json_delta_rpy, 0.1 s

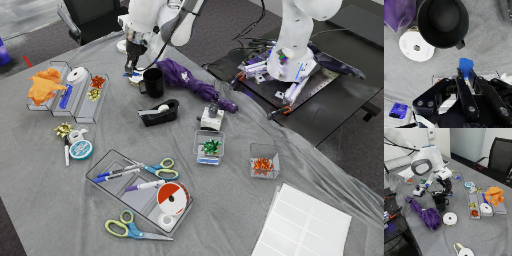R 542 -319 142, 21 -23 -95, 75 66 0, 17. Camera 898 481 852, -40 -48 -78, -77 64 0

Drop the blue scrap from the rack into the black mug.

{"arm": {"position": {"x": -11.1, "y": 2.8, "z": -3.0}, "grip": 0.00}}
